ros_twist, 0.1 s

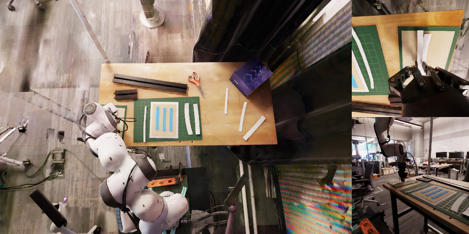R 509 340 30, 0 0 -100, 8 100 0, 16. Camera 225 -60 1308, 24 -1 -97, -3 -100 0

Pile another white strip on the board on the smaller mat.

twist: {linear: {x: 0.002, y: -0.003, z: 0.000}, angular: {x: 0.00, y: 0.00, z: 0.00}}
gripper: {position: 0.000}
